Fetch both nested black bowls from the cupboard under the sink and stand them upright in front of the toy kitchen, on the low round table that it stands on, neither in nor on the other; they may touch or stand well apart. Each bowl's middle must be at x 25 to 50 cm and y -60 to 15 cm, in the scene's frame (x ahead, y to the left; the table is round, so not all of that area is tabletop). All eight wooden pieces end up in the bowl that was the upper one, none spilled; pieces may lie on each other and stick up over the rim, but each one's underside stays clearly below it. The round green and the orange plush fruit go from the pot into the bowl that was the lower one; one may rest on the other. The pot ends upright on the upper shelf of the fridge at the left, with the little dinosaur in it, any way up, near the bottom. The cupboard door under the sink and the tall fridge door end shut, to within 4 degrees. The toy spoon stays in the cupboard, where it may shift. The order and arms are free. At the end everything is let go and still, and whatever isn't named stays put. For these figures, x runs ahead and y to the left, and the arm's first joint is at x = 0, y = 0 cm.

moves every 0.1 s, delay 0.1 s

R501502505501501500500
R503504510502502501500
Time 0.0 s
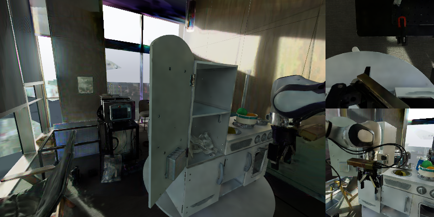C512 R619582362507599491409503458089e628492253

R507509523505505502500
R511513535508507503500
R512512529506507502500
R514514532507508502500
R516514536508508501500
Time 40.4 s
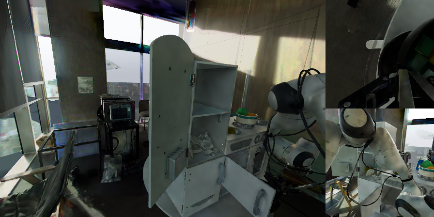C512 R666654401485599508419483556002e614504348

R453492474502483499498
R464492478502487499498
R463495479502488500498
R461500479503489500498
R459503477503489499498
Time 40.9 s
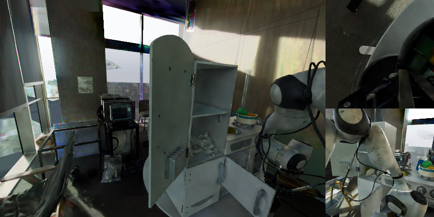C512 R652655396483598505411483542002e611500345

R459513479503491499498
R461521481503494499498
R471520485502496499498
R484527488501498498498
R496534491
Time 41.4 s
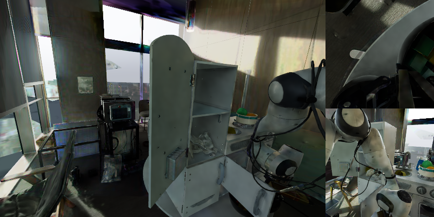C512 R637662391482598505408481535002e608502346

R504535494
R509534498
R510526500
R509517501502499498498
R507509501502499498498
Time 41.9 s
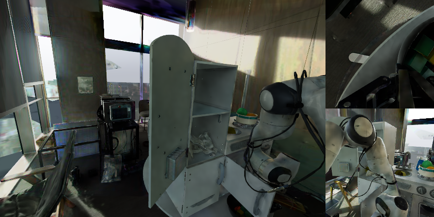C512 R637672390482598504408482535002e608507352

R506504500502500498498
R505501499502500498498
R504501498
R504501498502500498515
R504501497501500498515
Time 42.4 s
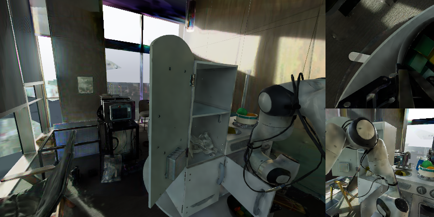C512 R638672391482598505408482534003e608509353

R503501497501500498514
R502501497
R501501496
R500500496
R500500497
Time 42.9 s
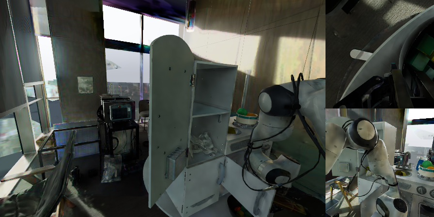C512 R639673390484599506408483534017e609509354

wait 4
R500494500
R501490500
R503477499
R504465498
R505454497
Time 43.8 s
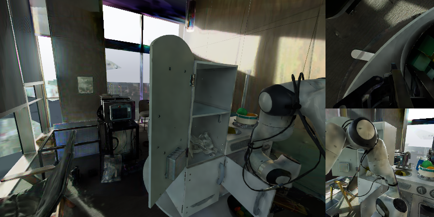C512 R641671390485599506407484534017e609507351

R503447496
R498454495
R493462494499501503500
R490476493498501504500
R490486493498501503500
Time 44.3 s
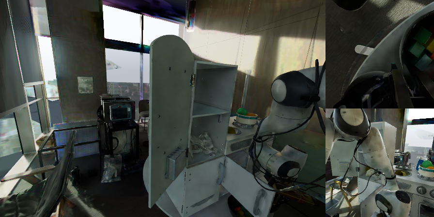C512 R644657391486599507407485534017e610499343

R492492494498500503500
R493495495498500502500
R494495496498500502500
R494495497498500502500
R494495498
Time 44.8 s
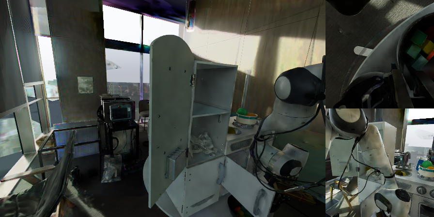C512 R643656389485599506407484534017e610497340

R496496499
R498497499
hold
hold
hold
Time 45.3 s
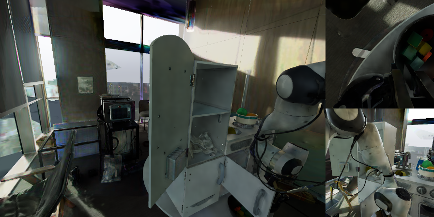C512 R642655389484599506408483534017e610496339

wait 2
R498495500500499500500
R496489500501497501500
R490472498502493502500
R484457497504490503500
R477439495506487505494
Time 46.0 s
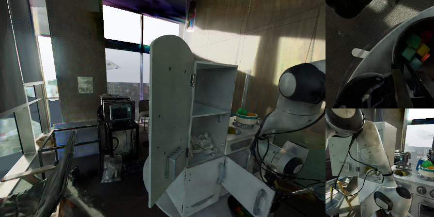C512 R641651389484599504405483528017e613492332

R471427493508485507494
R466419491509484508492
R464415490510484510500
R463414490510483510495
R467413491510483510500
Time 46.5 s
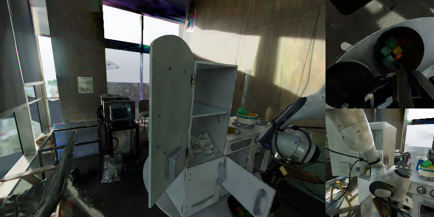C512 R631626386477597505403477506008e624483303

R470414492510483508494
R472416492510483507500
R468426490508484502495
R464436488506485498500
R460455487504488493500
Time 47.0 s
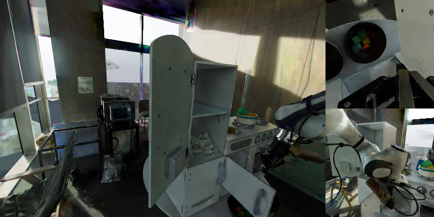C512 R619598383468594508406470482001e632486272

R458471486502491490500
R459484485501493488499
R458493485500494486499
R457496486499494485499
R455497486499494485499
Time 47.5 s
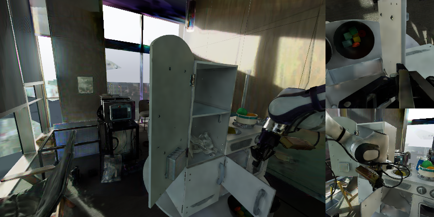C512 R603591377481598506406484471001e631489262

R467497491499496489499
R468504491499496490499
R468511491499496490499
R473512493499496491499
R476524496499496493499
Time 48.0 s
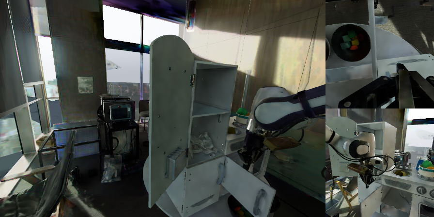C512 R589593372496600504406497466001e628488263

R481534500499497495499
R486533503499498497499
R491536506
R496535508500500499499
R504527512501503500499
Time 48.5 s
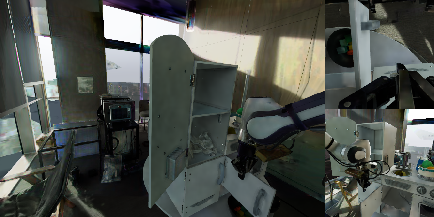C512 R587604370499600503406500465001e625485268

R511519514501505500499
R523508518501509500499
R532500521501512500499
R539497525503513500499
R543495528505513501499
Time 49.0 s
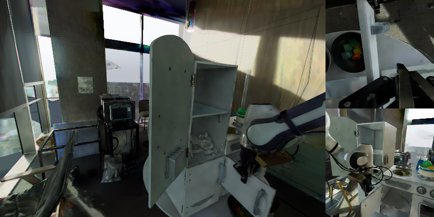C512 R597607374499600504403500477001e623484271

R540494528506511501499
R539494530507509501499
R539495533509508501499
R541496535510506501499
R531498528507504500499
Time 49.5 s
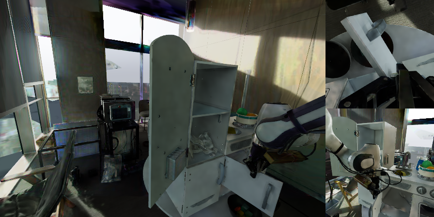C512 R611605382498599513401500490001e623484271

R530500531507501500499
R530501537508500500499
R533502544509499500499
R529502537507499499499
R526502542507497499499
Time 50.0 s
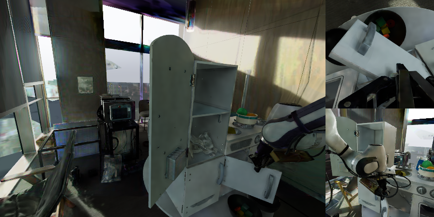C512 R620605391497597523400499492001e623483276

R523502547508496499499
R523502555509495500499
R516503545506496500499
R510504549506495500499
R504503550506494500499
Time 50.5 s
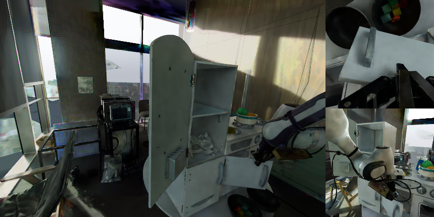C512 R626604402496595531401499489001e624482285

R502503552507493500499
R503503546506494500499
R503504542505495499499
R502503537504496499499
R501503534504496499499
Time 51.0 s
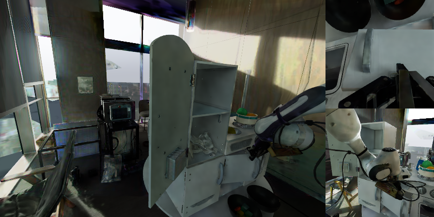C512 R626604414492593537401498483001e624482295

R501502531504497499499
R501502528504497498499
R502502525503497498499
R503502522503498498499
R503501521503498498499
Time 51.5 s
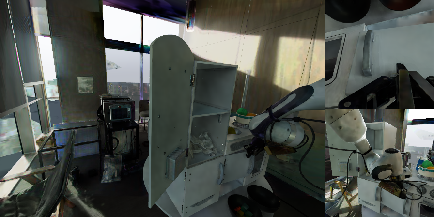C512 R625605419490592539402498480001e623482300

R502501522503499498499
R501501521503499498499
R502501519502499498499
R503502517502499498499
R504502515
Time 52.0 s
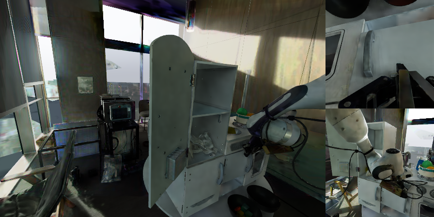C512 R624605421490591540402498480001e622482302

R504502513
R504501513
R503501513
R503501512
R502502508
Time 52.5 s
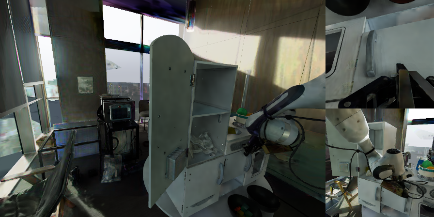C512 R625605423490591541402499479001e621482304

R501501506
R499499505
R498497504
R497496504
R497496503
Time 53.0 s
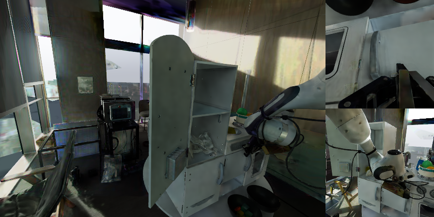C512 R626606424491591541402500479001e621482304

R497496503
R499492499
R501488495
R508476487500499500499
R515463478500497499499
R521446472498493498499
R524433467497490497499
R525423471495485495499
R525418476494481492499
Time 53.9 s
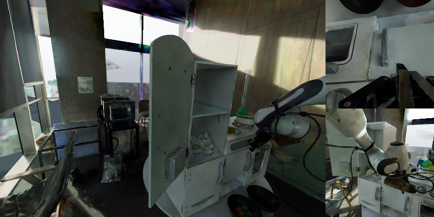C512 R633591421492592538405504469001e625482294

R526418482493478490499
R527421487492477488499
R528428497492478487514
R528433506491479486512
R524440521492481485532
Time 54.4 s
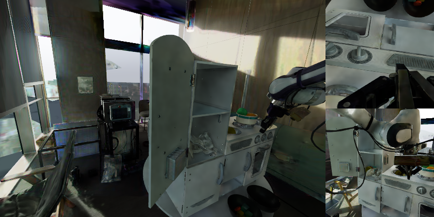C512 R641559421492595530420512441013e627482287

R522445535492483485523
R522450546492485484540
R523452552492486484536
R520457557492486486540
R516459559492487488534
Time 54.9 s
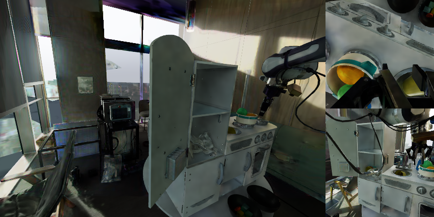C512 R644540438500597525438520424056e622483304

R509470556493489491531
R504480552493491493521
R501488545494493495512
R506492529494497496500
R509494523495499497500
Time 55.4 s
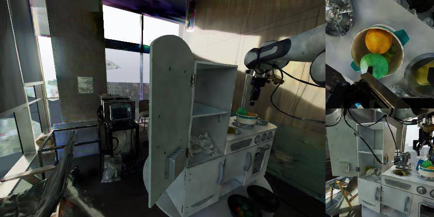C512 R640534456503598522450520416082e614488324

R511495517496500499500
R511494514497500500500
R511494511497501500500
R511495508497501500500
R511495506497502500500
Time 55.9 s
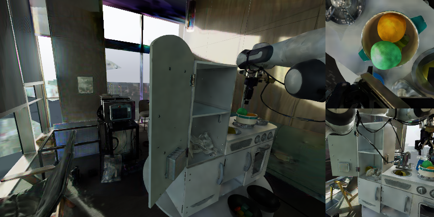C512 R637534464503598520454519413082e612493335

R513496502497502500500
R514495500497503500500
R514495500497503500500
R514495500498502501500
R513495501498502501500
